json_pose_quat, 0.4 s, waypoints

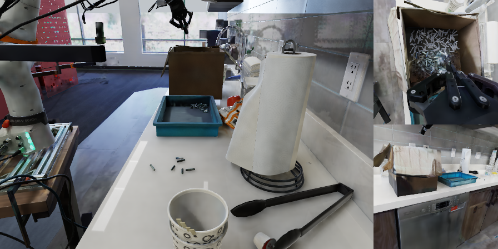R 711 310 355, 41 21 -89, 87 -38 31, 5. Camera 383 -968 380, 23 89 -39, 97 -25 0
{"arm": {"position": [0.711, 0.310, 0.355], "rotation": [0.031, 0.797, 0.555, 0.236], "gripper": 0.005}}

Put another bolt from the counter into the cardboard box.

{"arm": {"position": [0.718, 0.322, 0.358], "rotation": [0.045, 0.797, 0.554, 0.236], "gripper": 0.000}}
